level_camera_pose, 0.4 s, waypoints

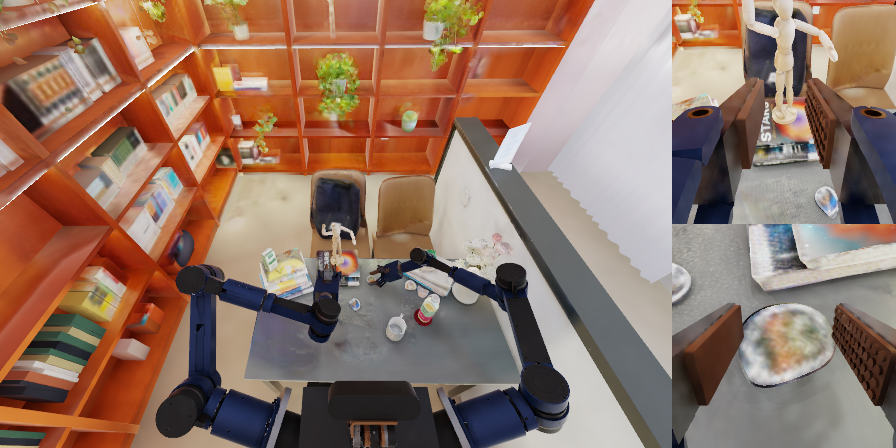R 164 1197 672, -68 72 13, 18 0 98, 52. L -34 873 538, 7 45 89, 100 -1 -7, 25. Camera 1256, -1 75 66, 100 2 0
R541799418432572513518500598052 L492718385507545589600499493025

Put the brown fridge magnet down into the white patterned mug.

R533780406425565492484494599049 L492718385507545589600500493025
